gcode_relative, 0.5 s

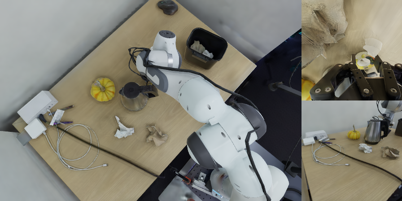R 605 -124 19, -9 38 -92, -97 -24 0, 42. Camera 397 114 1069, 14 -16 -98, -75 -67 0

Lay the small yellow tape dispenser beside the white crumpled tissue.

G91 G1 X-0.2 Y0.4 Z0.1 A0.0 B0.2 C0.0 S2.0
